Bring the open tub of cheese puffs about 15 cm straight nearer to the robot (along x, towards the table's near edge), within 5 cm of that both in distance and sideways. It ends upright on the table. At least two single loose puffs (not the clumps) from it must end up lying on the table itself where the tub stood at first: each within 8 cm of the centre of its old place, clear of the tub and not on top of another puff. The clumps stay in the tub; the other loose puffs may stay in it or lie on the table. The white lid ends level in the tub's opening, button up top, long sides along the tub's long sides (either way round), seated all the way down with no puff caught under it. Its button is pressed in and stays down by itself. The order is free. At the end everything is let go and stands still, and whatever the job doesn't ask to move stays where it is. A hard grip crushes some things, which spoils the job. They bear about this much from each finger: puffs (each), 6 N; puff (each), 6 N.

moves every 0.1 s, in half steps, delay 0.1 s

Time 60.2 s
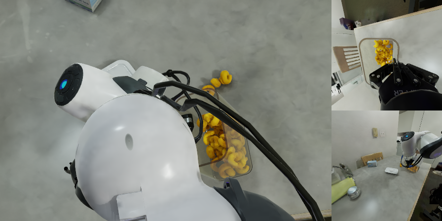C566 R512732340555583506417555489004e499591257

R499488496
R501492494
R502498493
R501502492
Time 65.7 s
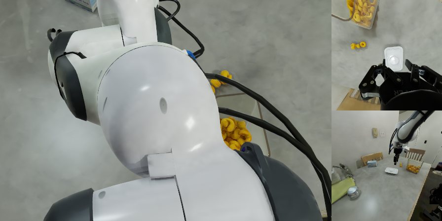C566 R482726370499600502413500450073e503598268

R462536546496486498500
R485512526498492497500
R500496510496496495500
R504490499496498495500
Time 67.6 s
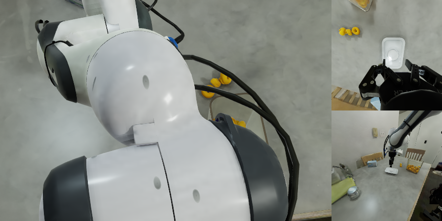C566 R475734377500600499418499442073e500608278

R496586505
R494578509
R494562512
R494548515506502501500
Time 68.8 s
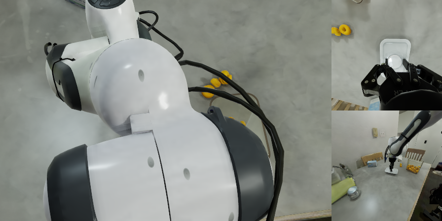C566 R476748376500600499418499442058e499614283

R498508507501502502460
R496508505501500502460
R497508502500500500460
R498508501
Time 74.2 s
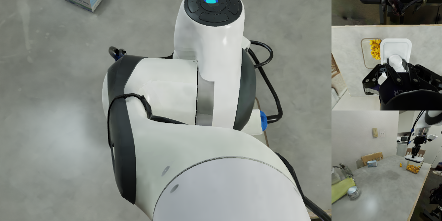C566 R515703338499600500401499489049e510581232

R638506513
R597516512
R557524509
R523532507
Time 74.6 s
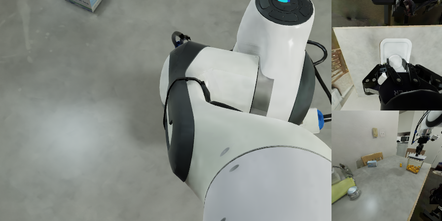C566 R535704339499600500401499489049e513582235

R506534508
R502532506
R501530504
R501530504
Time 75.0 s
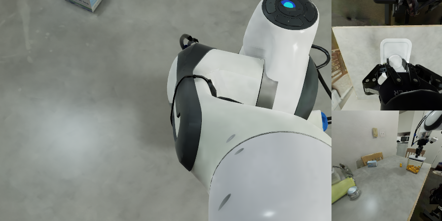C566 R537708339499600499401499489049e514583239

R500532503
R498536501
R499538498
R498530497
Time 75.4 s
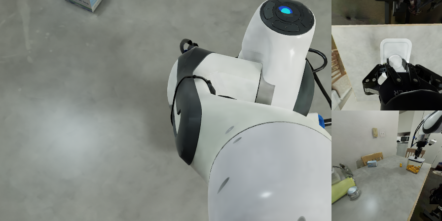C566 R537713340499600499401499489049e514584242

R498518497
R496508495
R496502495
R496502495
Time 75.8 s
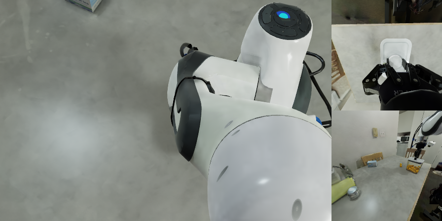C566 R537715340499600499401499489049e514585244

R496502495
R496502495
R497502492
R498502491
R498500491
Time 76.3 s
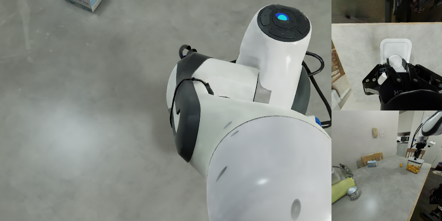C566 R537716341499600500401499488049e514585244

R497500492
R498500494
R498500494
R499500496
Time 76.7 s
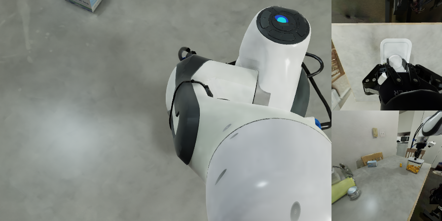C566 R537716340499600500401499488050e514584244

R499500496
hold
hold
hold
R502500499499500498515
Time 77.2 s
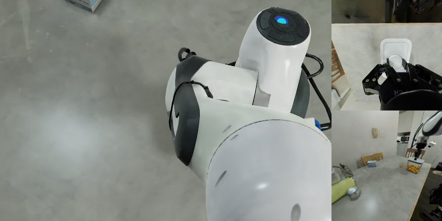C566 R537716340499600500401499488050e514584243

R502500499499500498515
R502500499499500498515
R501498502499500498508
R502496503
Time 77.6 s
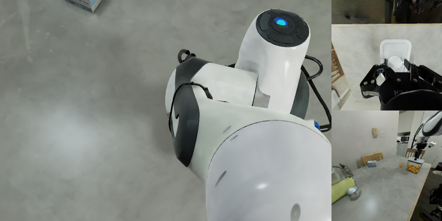C566 R536716339499600500401499488065e514584243

R504496505
R504496505
R504496505
R504496505
R504496505
R502498503
R499478506
R497456510
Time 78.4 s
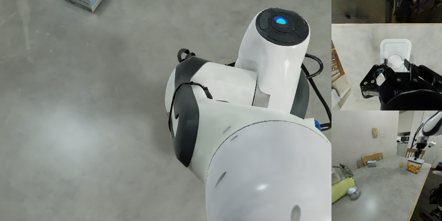C566 R537716340500600500401500488065e514584243

R495460506500502500460
R497468502500502500460
R498486497498502501460
R498498494497500500460
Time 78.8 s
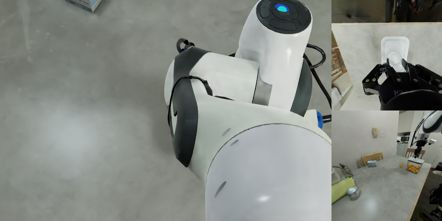C566 R536710341500600501401500488045e514584241

R498502494497500500461
R499504496497500500472
R499504496498500501482
R499502498498500501493
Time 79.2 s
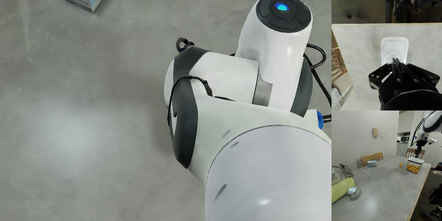C566 R536710341500600500401500488004e514583241

hold
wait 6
R501518502
R501536502
R500542503
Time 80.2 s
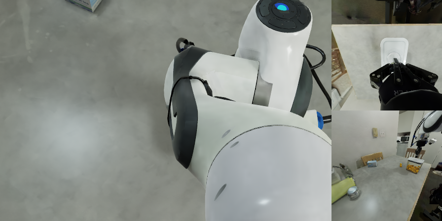C566 R536710340500600500401500488000e514584241

R501544504
R500540507
R500538510
R499542508
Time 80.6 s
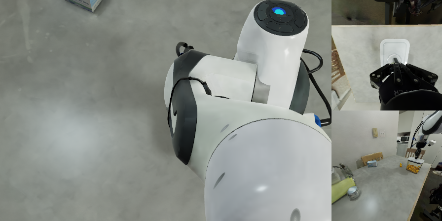C566 R536714340500600498401500488000e514584243

R499548508
R500546507
R499542506
R499538506
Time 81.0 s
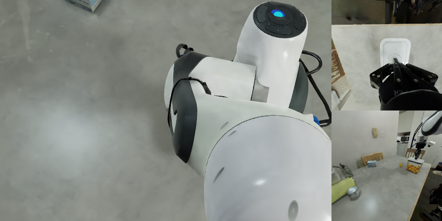C566 R536715340500600498401500488000e514585244

R499532506
R498530504
R498526504
R498494504
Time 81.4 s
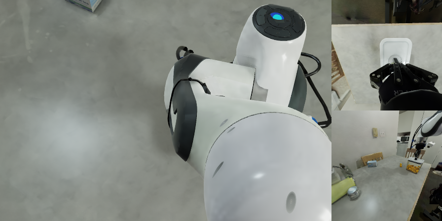C566 R536717340500600498401500489000e514585245

R500500500500500500500
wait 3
R500474500
R500450500
R500412503503498500500
R500378500
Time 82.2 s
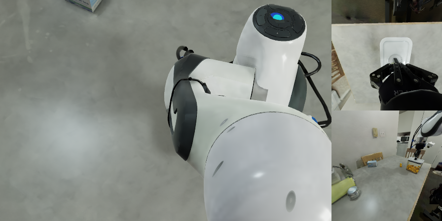C566 R536716341500600499401500489000e514585245

R499374496503498500540
R500380493502498499540
R502414489500498497540
R505446486499498498540
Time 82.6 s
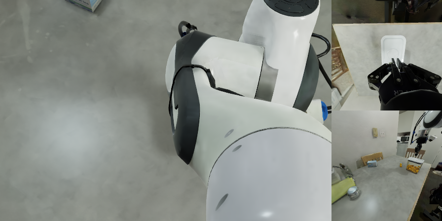C566 R536703343499600501401499489019e514583238

R505468486498498497540
R505478486498498497540
R506480488498498497540
R506480488498498497536
